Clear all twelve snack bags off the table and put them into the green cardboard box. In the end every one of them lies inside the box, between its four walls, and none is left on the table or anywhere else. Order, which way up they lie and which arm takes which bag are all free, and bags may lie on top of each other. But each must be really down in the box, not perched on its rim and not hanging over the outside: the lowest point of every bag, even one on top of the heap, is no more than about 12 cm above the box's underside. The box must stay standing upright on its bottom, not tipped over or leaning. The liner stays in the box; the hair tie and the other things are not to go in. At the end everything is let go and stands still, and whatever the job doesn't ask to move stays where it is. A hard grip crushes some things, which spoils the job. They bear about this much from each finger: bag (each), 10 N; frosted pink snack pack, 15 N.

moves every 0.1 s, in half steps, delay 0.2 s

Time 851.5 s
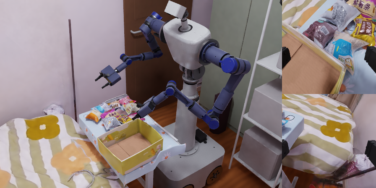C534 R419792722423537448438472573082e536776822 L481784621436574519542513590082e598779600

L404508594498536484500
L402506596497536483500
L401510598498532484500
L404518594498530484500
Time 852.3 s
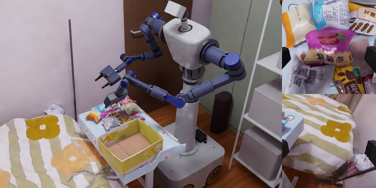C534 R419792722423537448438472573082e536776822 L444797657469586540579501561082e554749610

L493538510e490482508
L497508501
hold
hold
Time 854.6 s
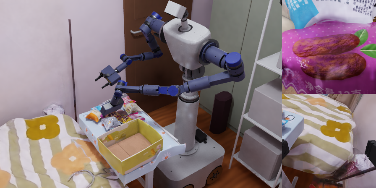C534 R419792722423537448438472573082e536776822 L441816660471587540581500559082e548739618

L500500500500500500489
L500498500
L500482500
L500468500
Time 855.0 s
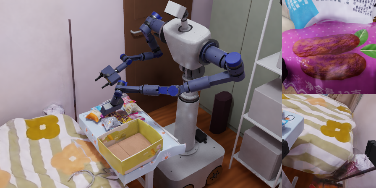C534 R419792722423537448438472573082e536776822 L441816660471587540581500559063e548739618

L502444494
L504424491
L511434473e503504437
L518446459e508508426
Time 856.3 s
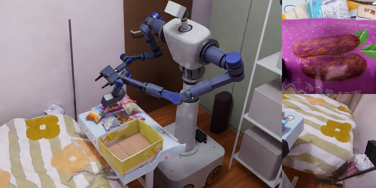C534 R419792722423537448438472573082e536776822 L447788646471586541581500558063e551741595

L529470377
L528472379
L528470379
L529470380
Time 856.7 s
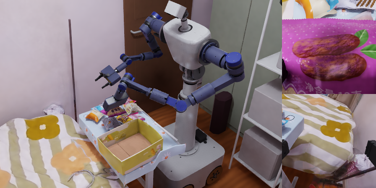C534 R419792722423537448438472573082e536776822 L453781620471587541581500558063e557742579

L530470378
L529480380
L529490380e527498456
L522544413e528520480
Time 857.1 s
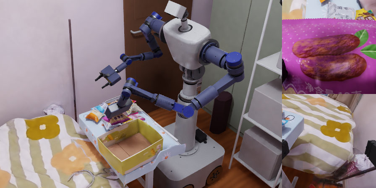C534 R419792722423537448438472573082e536776822 L458776598471586541581500558063e562742568

L515594445
L509618475
L502622494
L503606499
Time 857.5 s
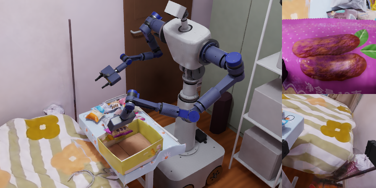C534 R419792722423537448438472573082e536776822 L462791584470586541581501559063e567746565

L503582502
L502554501
L500532500
L500518500
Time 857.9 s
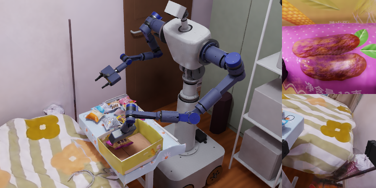C534 R419792722423537448438472573082e536776822 L462809584471586541581500559063e569750568

L500504500
hold
hold
L500476500500500500519
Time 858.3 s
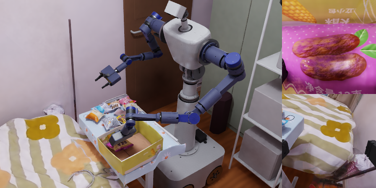C534 R419792722423537448438472573082e536776822 L462811584470586541581500559063e569751568

L500452500500500500519
L500412500495502497509
L502382501490502493500
L512388537481502489500
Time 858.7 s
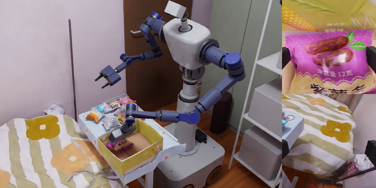C534 R419792722423537448438472573082e536776822 L463801585472587540581499558081e568748568

L526408573474504485500
L536450605472506484500
L540490620472504481500
L544514625472506481500e463508584
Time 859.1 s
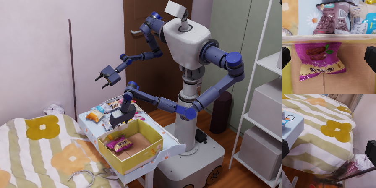C534 R419792722423537448438472573082e536776822 L467782597482595524582501557081e561742571

L544522625472506481500e466510595
L533566591477504484500
L519600558482504488500
L512596525488502492500
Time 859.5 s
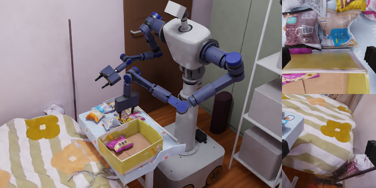C534 R419792722423537448438472573082e536776822 L476793623497600503584501554081e556745586

L503578509
L502542501
L502512501
L498500499
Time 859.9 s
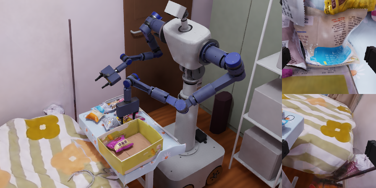C534 R419792722423537448438472573082e536776822 L477806625500600500584500554081e556748592

hold
L499524494500498500500
L498550492
L499550494
L501540498
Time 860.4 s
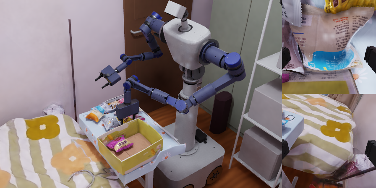C534 R419792722423537448438472573082e536776822 L477810625499600500584501554081e557749593

L500522500
L500506500
hold
hold
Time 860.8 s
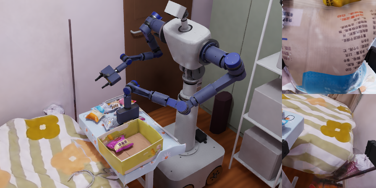C534 R419792722423537448438472573082e536776822 L477816624500600500584500555081e558751594

L500498500500498500479
L500498500500498500479
L500498500500500500490
hold
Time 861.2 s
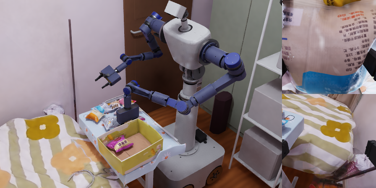C534 R419792722423537448438472573082e536776822 L477816624500600500584500555064e558751594

L500478500
L500460500
L498426499
L500398500
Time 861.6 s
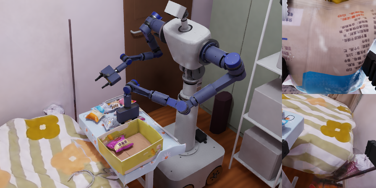C534 R419792722423537448438472573082e536776822 L477812624499600500584501554063e557749593

L498386499
L498384499
L498398499
L497408501
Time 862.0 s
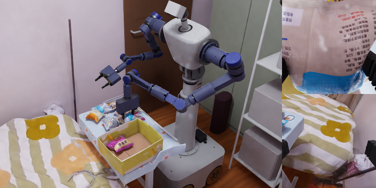C534 R419792722423537448438472573082e536776822 L477789623500600500584500555063e553743590

L497448501e487484508
L498488499e497500508
hold
hold
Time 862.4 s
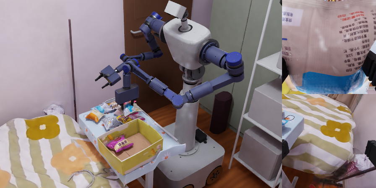C534 R419792722423537448438472573082e536776822 L477777624499600500584501555063e550737590

hold
L503482478
L507466454
L510488413
L513514379500498500500
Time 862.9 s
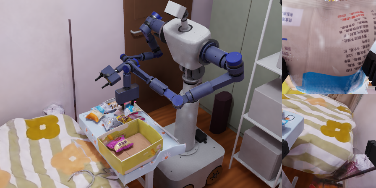C534 R419792722423537448438472573082e536776822 L478774619500600500584501555063e551738586

L515530369
L516536367500496500500
L516538367500494500500
L517538370
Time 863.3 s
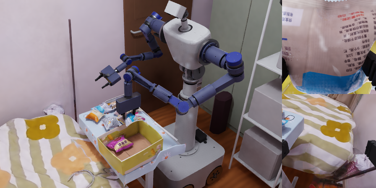C534 R419792722423537448438472573082e536776822 L481780590499600500583500556063e559739571

L517544370
L516546374501496498500
L515568387
L513586405500496500500e530522487
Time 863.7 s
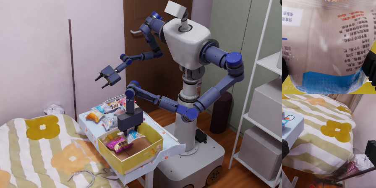C534 R419792722423537448438472573082e536776822 L484790563500600500582500557063e567742562

L510588437e522528503
L507586468
L503560488
L503542495
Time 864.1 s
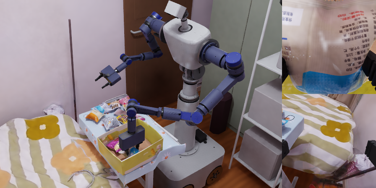C534 R419792722423537448438472573082e536776822 L486808550500600501581500559063e571745560

L501520498
hold
hold
hold
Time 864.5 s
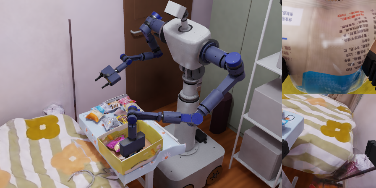C534 R419792722423537448438472573082e536776822 L486812550500600501581500559063e572747561

L494478508500500500519
L492458516500500500519
L476440551501500503509
L463432581
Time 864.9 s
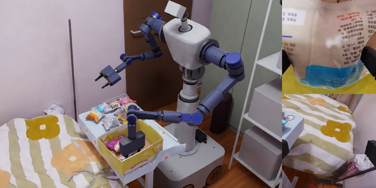C534 R419792722423537448438472573082e536776822 L485808551500600500581500558082e570745562

L452436600503502502500
L448442607505502503500
L447444612505502503500
L447446612505502503500
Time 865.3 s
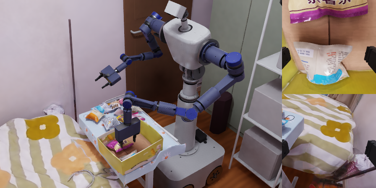C534 R419792722423537448438472573082e536776822 L475793574498600503581500558082e560740570

L449448610
L447448612505502503500
L447480612504502505500e457476579
L450514608e464482587
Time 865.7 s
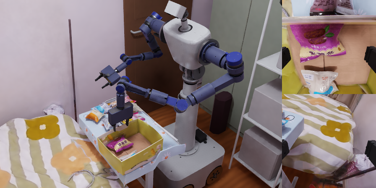C534 R419792722423537448438472573082e536776822 L465784595496600506582500557082e552735581

L467566579
L483602539502500501500
L496598514
L501578506
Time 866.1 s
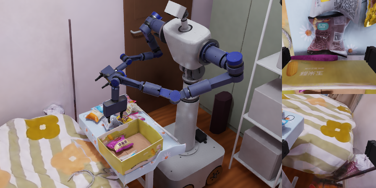C534 R419792722423537448438472573082e536776822 L457796611494600507582501558082e547733594

L502540501
L502510501
hold
hold
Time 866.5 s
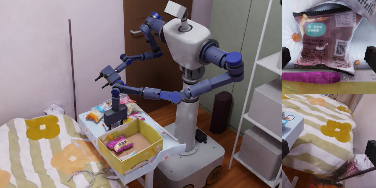C534 R419792722423537448438472573082e536776822 L458806611495600507581500558082e548737598

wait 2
L498524499
L496550499500502500500
L499550502
L501540503
L500522500
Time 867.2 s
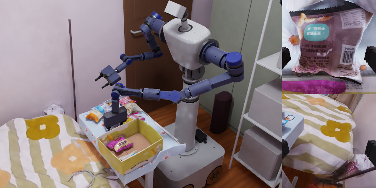C534 R419792722423537448438472573082e536776822 L457813611495600507582500557082e547737600

L500504500
hold
hold
hold
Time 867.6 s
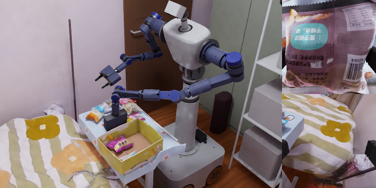C534 R419792722423537448438472573082e536776822 L457816611495600507582500557082e547737602

L500500500500500500479
L500500500500500500479
L500498500500500500489
hold
L500480500
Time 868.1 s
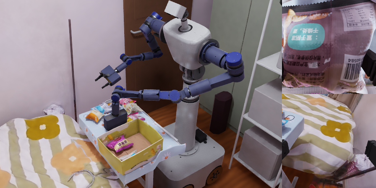C534 R419792722423537448438472573082e536776822 L457816611495600507582500557063e547737601

L500462500
L500428500
L500402500
L499392497
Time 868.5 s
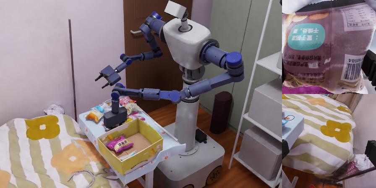C534 R419792722423537448438472573082e536776822 L457807612495600507583500556063e547735599

L499388497
L498398496
L497412498
L498450499
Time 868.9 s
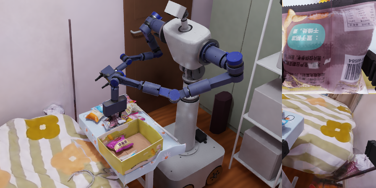C534 R419792722423537448438472573082e536776822 L457785612495600507583500556063e545730594

L498488499
hold
hold
hold
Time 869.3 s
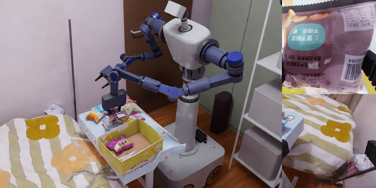C534 R419792722423537448438472573082e536776822 L456778612494600507583501556063e545727591

hold
L516482484
L530464469
L558482438
L581508414
L591524407
L592532405
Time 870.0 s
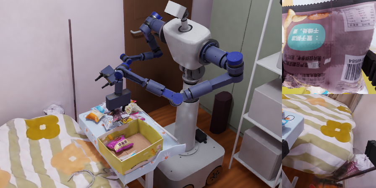C534 R419792722423537448438472573082e536776822 L468775600494600507583501556063e552734581

L592534405501496498500
L590532404
L589544410
L585556412
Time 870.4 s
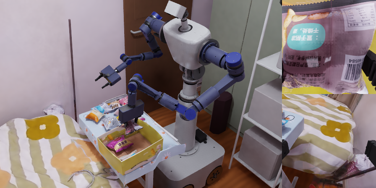C534 R419792722423537448438472573082e536776822 L487781580494600508582500558063e568747566

L569584428
L555604446e579554493
L535598468e555544508
L516586487
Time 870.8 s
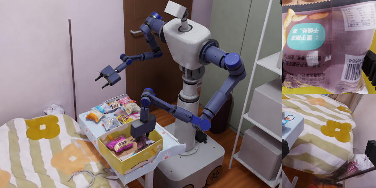C534 R419792722423537448438472573082e536776822 L502797564495600507582500558063e584756559

L505560496
L503538499
L500518500
L502504501
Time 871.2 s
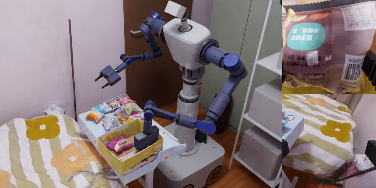C534 R419792722423537448438472573082e536776822 L504810563494600508581500558063e591762561

hold
hold
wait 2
L497480501500498500519
L496458502500498500519
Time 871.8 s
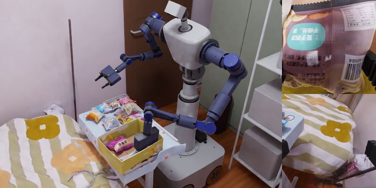C534 R419792722423537448438472573082e536776822 L504811563495600508581500558063e590762561

L486424517502500501509
L476400529505502503500
L452408554507504507500
L439426574507504507500
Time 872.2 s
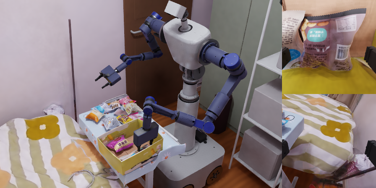C534 R419792722423537448438472573082e536776822 L500795568494599510582500558081e584758562

L427450591510506507500
L422472595512506508500
L420480603512506508500
L422482599512506508500
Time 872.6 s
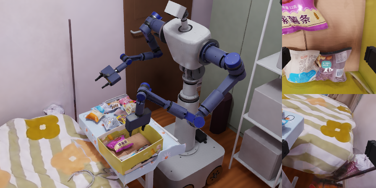C534 R419792722423537448438472573082e536776822 L485785586489598518584500555081e571752569

L421482601512506508500
L421482601512506508500
L422482599512506508500
L422482599512506508500e447464568
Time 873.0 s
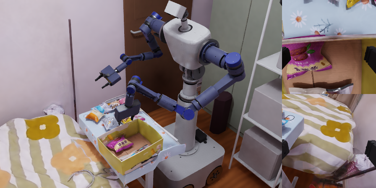C534 R419792722423537448438472573082e536776822 L470783605485595526585500552081e560747579

L422498599512506508500e451464573
L425514599510506507500
L441550578508504506500
L456582559507502504500
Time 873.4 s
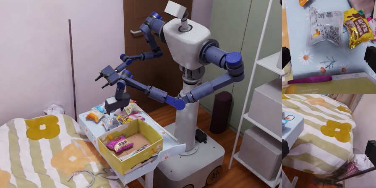C534 R419792722423537448438472573082e536776822 L451784628480591535588501548081e551741594

L479584532
L492568512
L498536503
L501508503
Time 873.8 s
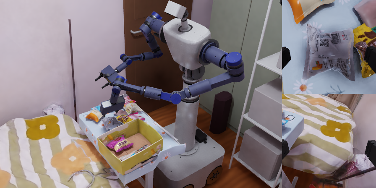C534 R419792722423537448438472573082e536776822 L447800634480591537588500547081e549739601

hold
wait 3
L501522503
L499544504500498500500
L501556503
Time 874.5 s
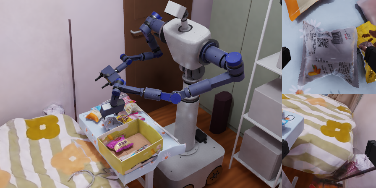C534 R419792722423537448438472573082e536776822 L447801634479590537588501547081e549740602

L501560503
L502548501
L502536501
L500518500
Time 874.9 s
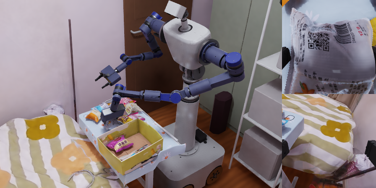C534 R419792722423537448438472573082e536776822 L447814634479591537588501548081e549741605

L499504502
hold
hold
hold
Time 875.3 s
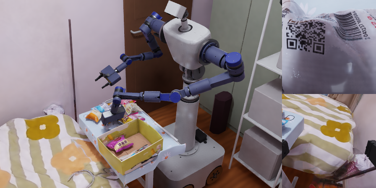C534 R419792722423537448438472573082e536776822 L447816635479591537588500548081e549741606

hold
L500500500500500500479
L500500500500500500479
L500498500500500500489
hold
